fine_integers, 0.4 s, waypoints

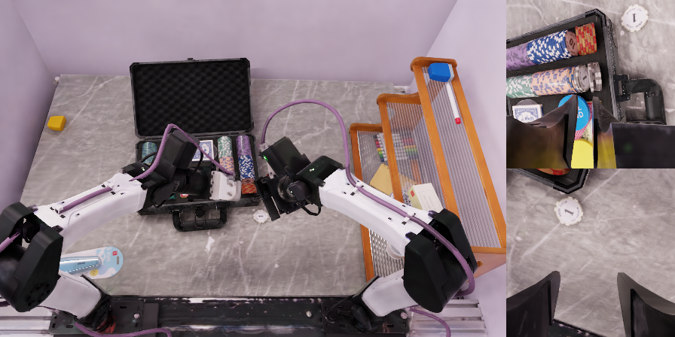R 238 -114 107, 35 19 -92, 47 -89 0, 54. L 282 38 124, 25 -73 -64, -91 6 -42, 13. Camera -166 1 953, 52 -5 -86, -1 -100 5
23767,-11359,10673,-28961,-7150,-6027,5428,28229,3815,12433,16111,-20608,11591,1334

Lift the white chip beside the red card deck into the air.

26102,-7018,8208,-29058,-6736,-6160,5419,26202,4134,15891,11316,-23165,13624,1984
